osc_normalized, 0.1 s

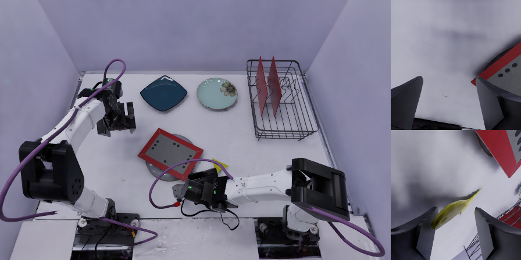R 166 -43 35, 59 16 -79, 75 25 61, 50. L 309 302 117, 31 12 -94, 24 -97 -4, 74. Camera -129 14 855, 52 1 -85, 3 -100 1

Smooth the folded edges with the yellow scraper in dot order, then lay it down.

[-0.008, -0.002, 0.003, -0.013, 0.059, 0.000, -0.13, 0.024, 0.090, 0.018, 0.006, -0.008, 0.012, -0.69]
